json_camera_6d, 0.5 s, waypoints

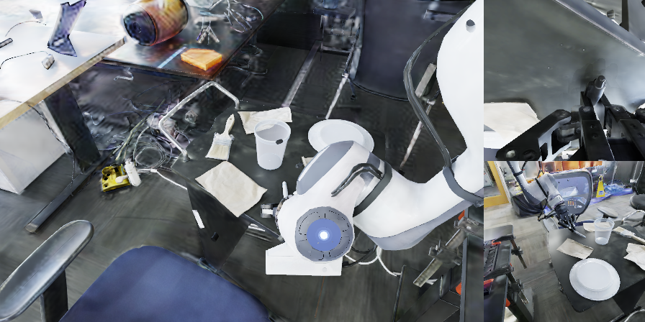R 107 110 716, 3 6 100, -100 -2 3, 12. Camera 599, 0 -72 -70
{"arm": {"position": [0.107, 0.110, 0.716], "rotation": [-0.023, 0.998, -0.063, -0.999, -0.022, 0.029], "gripper": 0.012}}

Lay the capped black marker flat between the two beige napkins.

{"arm": {"position": [0.109, 0.109, 0.716], "rotation": [-0.023, 0.998, -0.065, -0.999, -0.021, 0.032], "gripper": 0.000}}
